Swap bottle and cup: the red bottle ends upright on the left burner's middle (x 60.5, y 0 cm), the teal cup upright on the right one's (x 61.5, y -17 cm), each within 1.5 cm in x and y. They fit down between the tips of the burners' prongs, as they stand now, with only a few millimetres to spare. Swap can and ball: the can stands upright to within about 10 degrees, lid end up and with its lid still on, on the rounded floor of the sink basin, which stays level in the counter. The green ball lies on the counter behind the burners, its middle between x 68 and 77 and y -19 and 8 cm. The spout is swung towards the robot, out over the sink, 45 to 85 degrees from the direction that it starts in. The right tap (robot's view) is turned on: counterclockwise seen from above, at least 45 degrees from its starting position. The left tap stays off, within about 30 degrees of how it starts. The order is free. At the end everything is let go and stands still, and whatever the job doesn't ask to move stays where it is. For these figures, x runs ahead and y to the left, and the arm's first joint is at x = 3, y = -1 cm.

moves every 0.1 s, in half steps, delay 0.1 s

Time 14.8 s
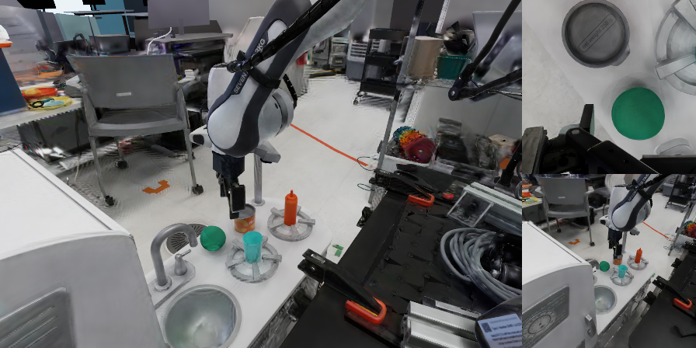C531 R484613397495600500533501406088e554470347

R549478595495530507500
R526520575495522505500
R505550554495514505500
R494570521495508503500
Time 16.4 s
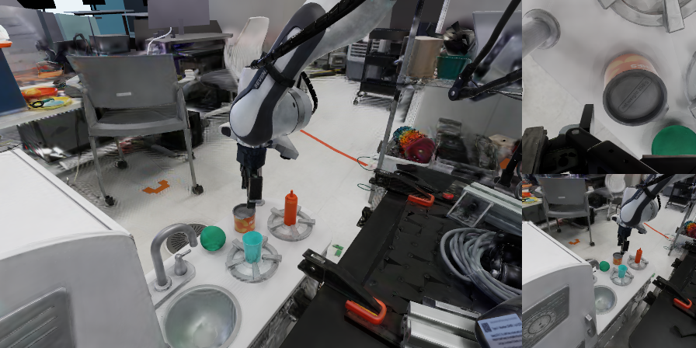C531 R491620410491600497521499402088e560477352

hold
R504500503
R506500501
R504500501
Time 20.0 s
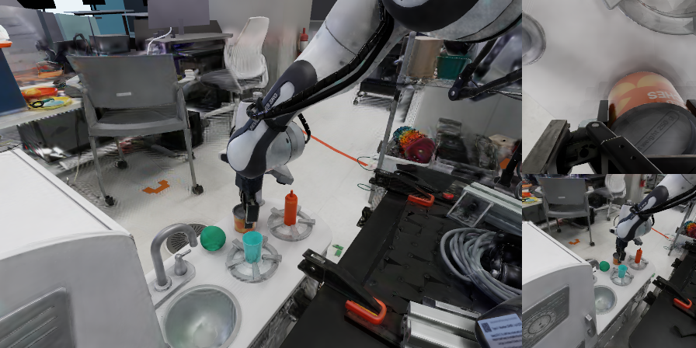C531 R490638411492600498521499402065e559498349

R500500498500500500460
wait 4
R513470484
R525438470
R533402463
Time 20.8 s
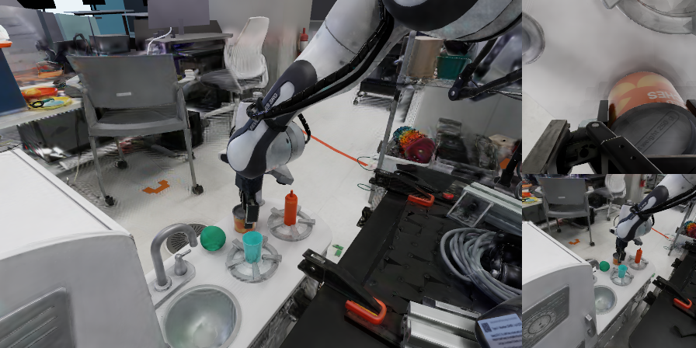C531 R490637410491600498521500402065e559494350

R539370460
R539354450
R537352437
R523370400
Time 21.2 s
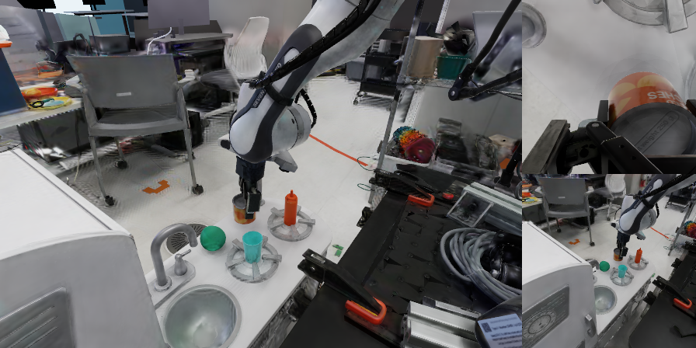C531 R491624407491600498523500403065e559480351

R510390368
R494418341
R483438327
R472464329
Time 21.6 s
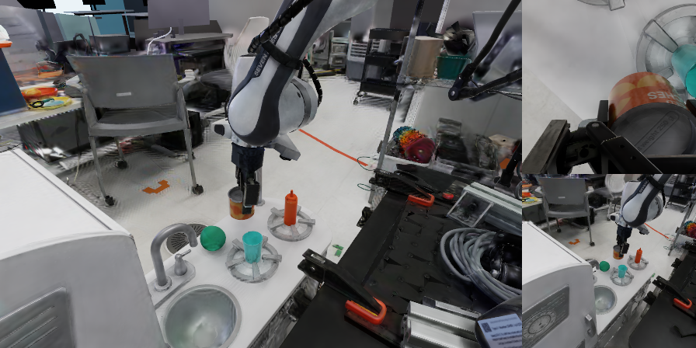C531 R489611391491600497522499403065e557462347

R467484336
R460512351
R452534364504504501490
R444552375504504501490
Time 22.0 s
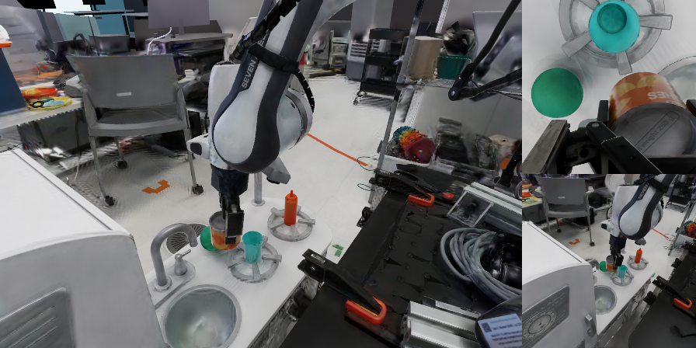C531 R482611366492600496523498403065e549457337

R437570384504506501490
R436592398504506503490
R434610412504506503490
R449628445504506503490
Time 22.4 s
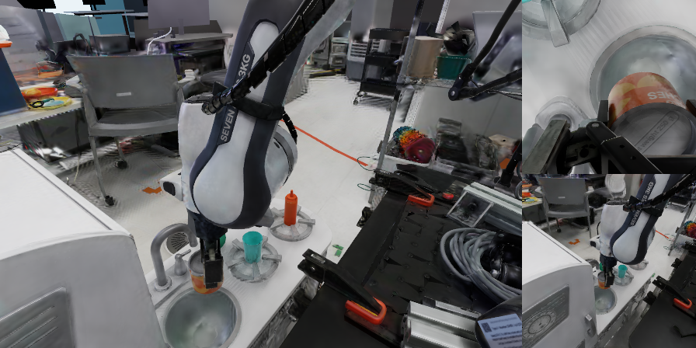C531 R475620346494600496523498403065e540463328

R462642473505506505490
R478634498505506505490
R488622508503506505490
R490592510503506505490
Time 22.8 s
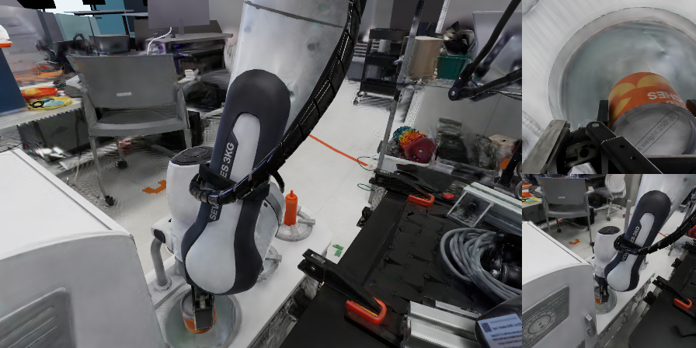C531 R472639339494600496523498403065e534479323

R486566510503504507490
R485548506503504507490
R489540504503504505490
R489528504501504504490
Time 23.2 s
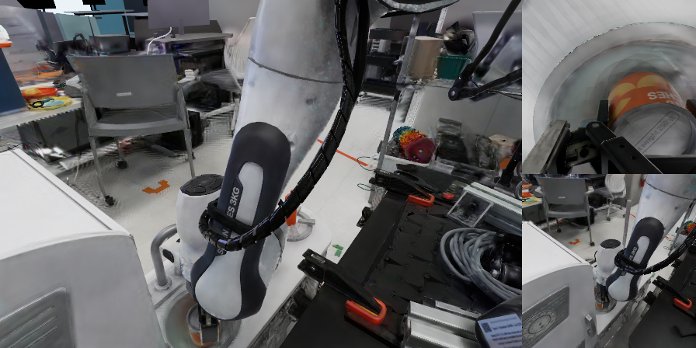C531 R473649339494600497522498403065e535490322

R489518504
R487510504
R487504504
R489502502
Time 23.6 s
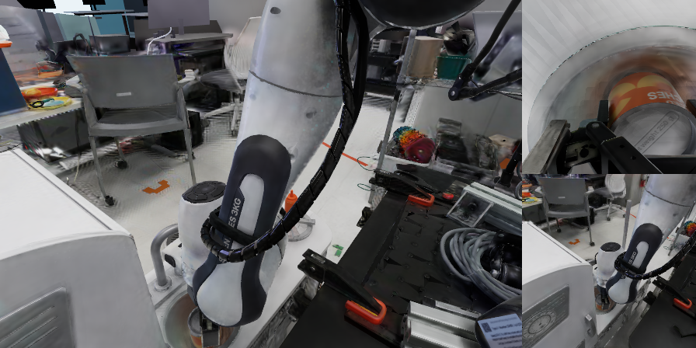C531 R473652339493600497522499402065e535493322

R490502500
R492502501
R494504499
R496502497
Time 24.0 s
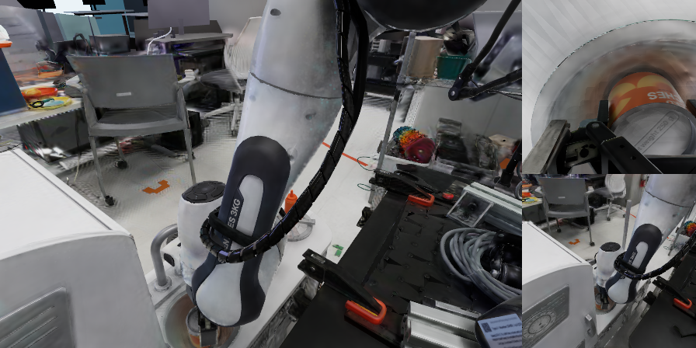C531 R472652340492600498521499402065e535493322

hold
hold
hold
hold
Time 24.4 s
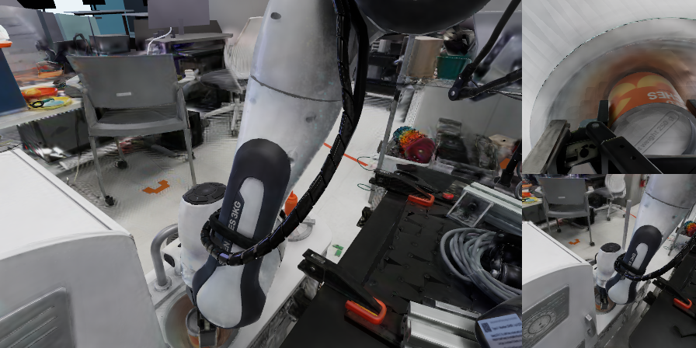C531 R472652340492600498520499402065e535494322

hold
hold
hold
hold
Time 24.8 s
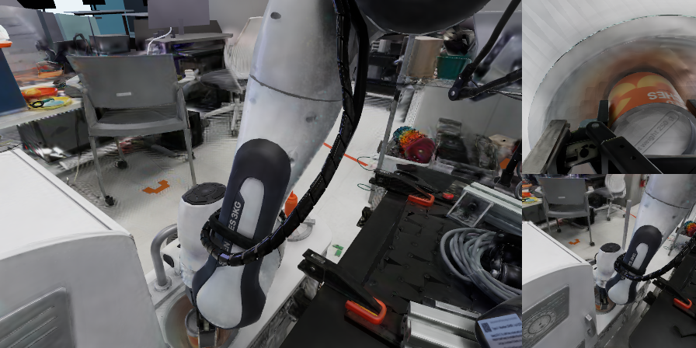C531 R471652339492600498520499402065e535494322

R502500502500498500519
R502500502500500500519
R502500502500500500519
R502500502500500500511
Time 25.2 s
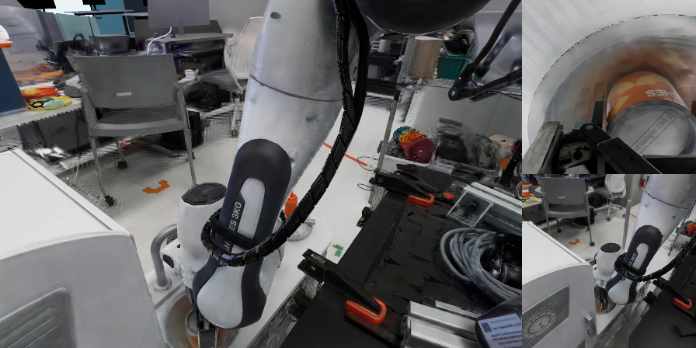C531 R471652339492600498521499402077e535494322

hold
hold
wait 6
R511468494
R522438490
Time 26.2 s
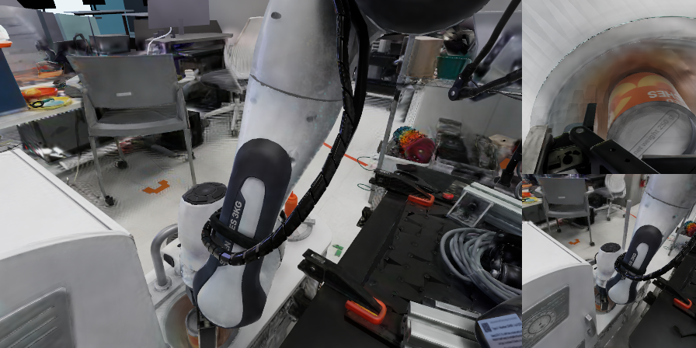C531 R471652340492600498521500402083e535493322

R526400490
R528372491
R525352494
R526344492
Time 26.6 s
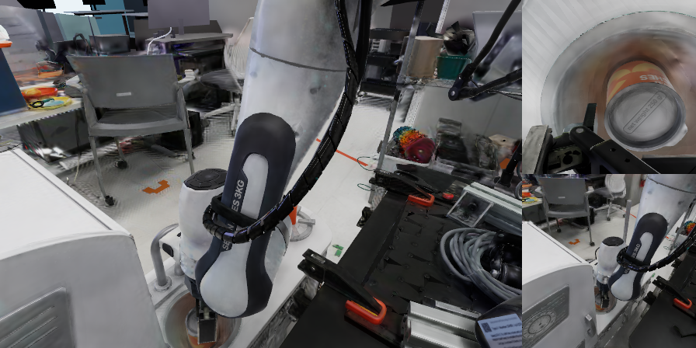C531 R471643339490599498521500402083e535484323

R528342491
R533346487499500494500
R535348486497500493500
R533348483497502491500
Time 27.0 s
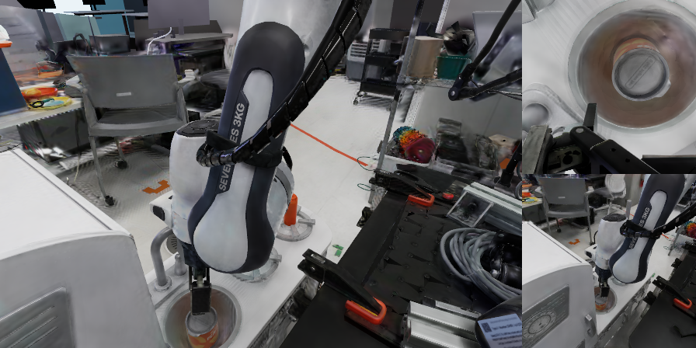C531 R470623340488599499521502402083e536465323

R526350490497502493500
R519352497497502493500
R493370531497482491460
R471386562500464488460
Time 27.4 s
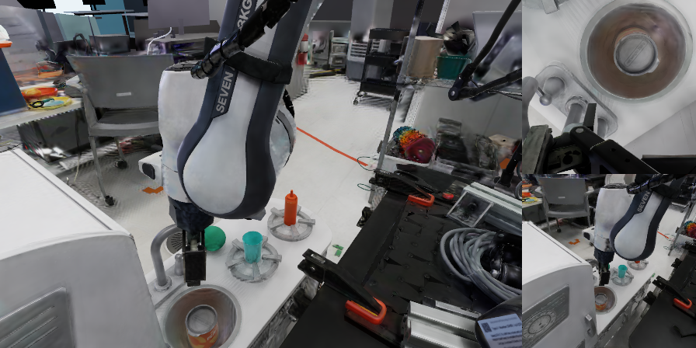C531 R470603341489599499522502402082e541449322

R447412597502448486460
R427436619502440488460
R409458631502434488460
R394474634500430488460
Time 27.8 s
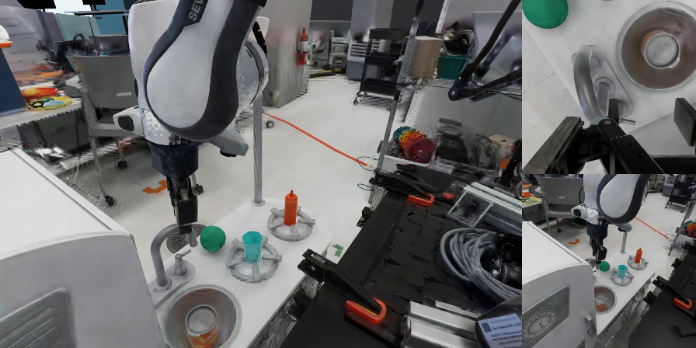C531 R463588355495600500543502410045e546445326

R398524613499442492461
R406566588497456493471
R435608548496472497481
R459630517496484499491
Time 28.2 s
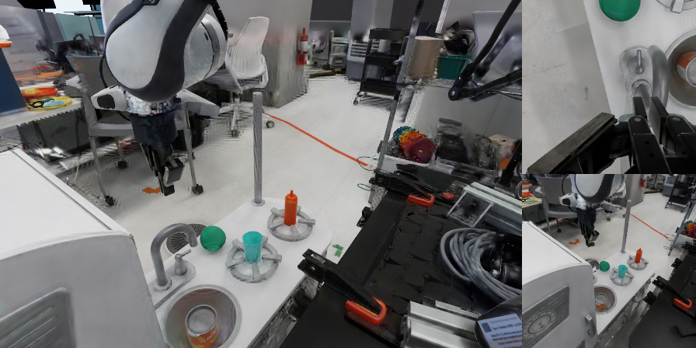C531 R452587373500600502565501424005e544457332

R476612498496490499500
R483584491498492500500
R484554489500494502500
R485536491500494502500
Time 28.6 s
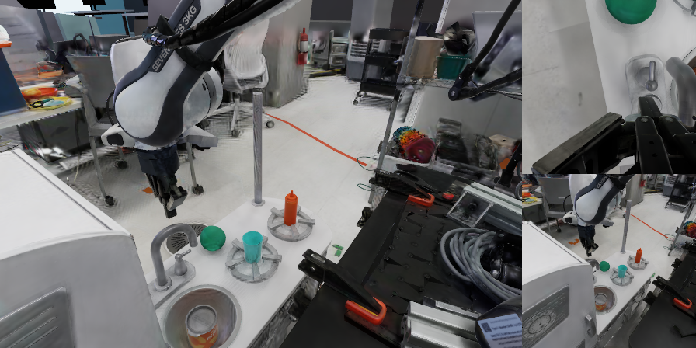C531 R452604374501600500568499426001e541473333

R485520491
R487512494
R485506495
R485502493
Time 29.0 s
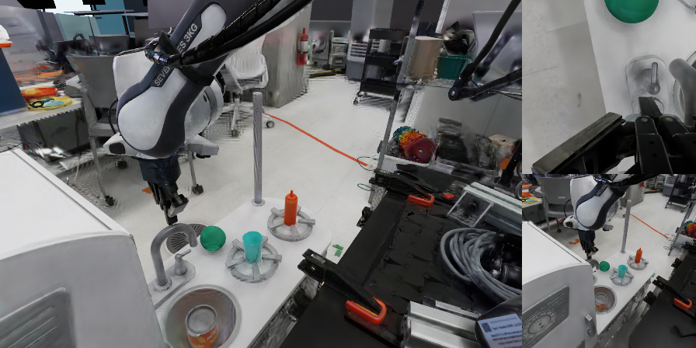C531 R451607374501600500568499426001e541476333

R487502494
R487502492
R489502492
R493502495
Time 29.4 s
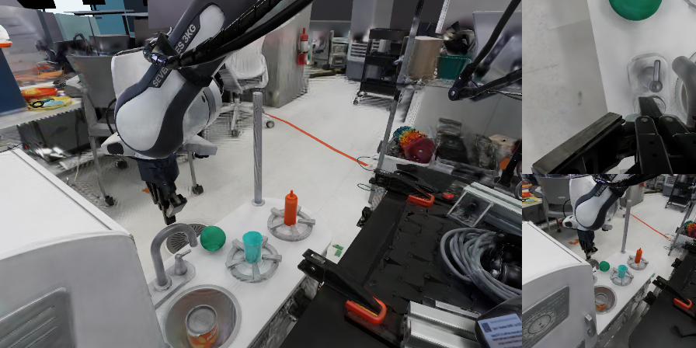C531 R450607373501600500569500428001e541476333

hold
hold
hold
hold
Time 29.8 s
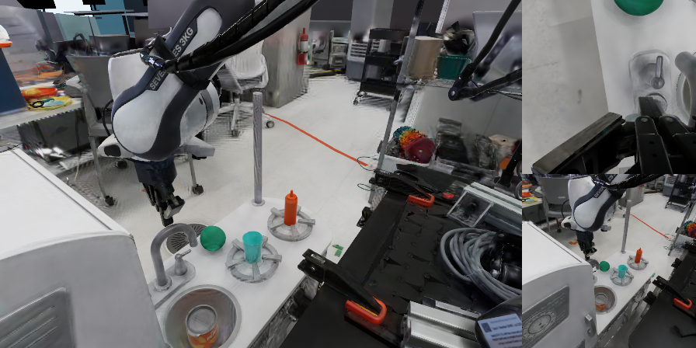C531 R449608373500600500570500429001e540477332

hold
hold
hold
hold
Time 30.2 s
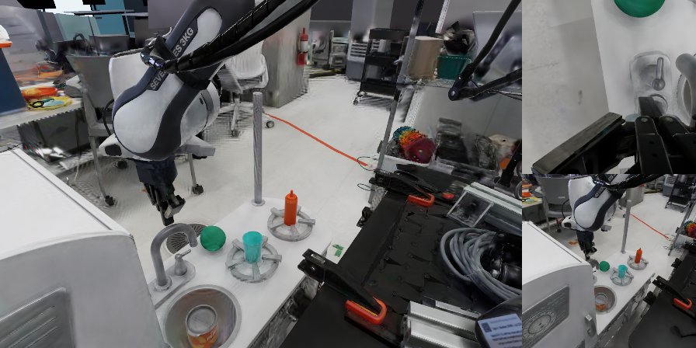C531 R449608373500600500570500428001e540477332

hold
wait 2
R522500488
R542500477
R557498461
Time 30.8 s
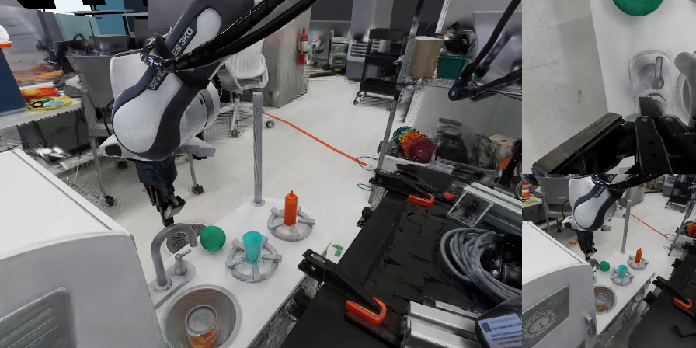C531 R451609372501600500570499428001e540476332

R567492451
R565484438
R561478427
R550478423
